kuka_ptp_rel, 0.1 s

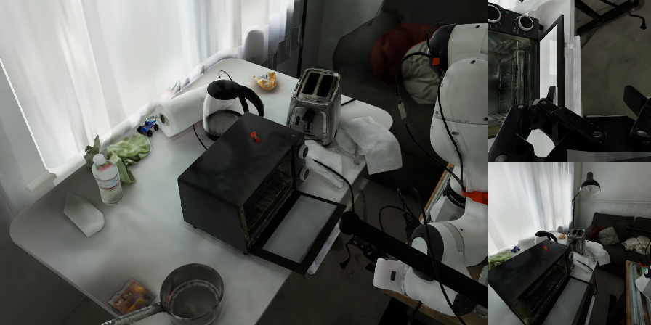R joints 48 20 43 -140 -60 100 55, 161 343 96, 72 -38 -58, -64 -4 -77, 88. Camera 3 1075 1084, 42 -58 -69, -81 -58 0

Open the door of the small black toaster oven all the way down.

END
